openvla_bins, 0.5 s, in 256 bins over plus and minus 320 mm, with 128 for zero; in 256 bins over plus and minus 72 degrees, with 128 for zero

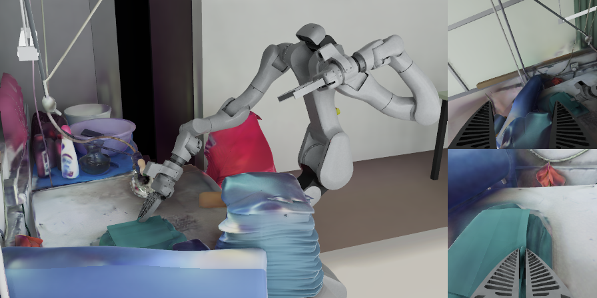R -305 260 1858, -51 85 -14, -52 -18 83, 9. L 200 -162 1543, -87 44 -21, -25 -2 97, 119. Camera 956, 0 -94 -34

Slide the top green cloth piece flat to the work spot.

129 120 131 128 128 128 0 128 128 128 128 128 128 252
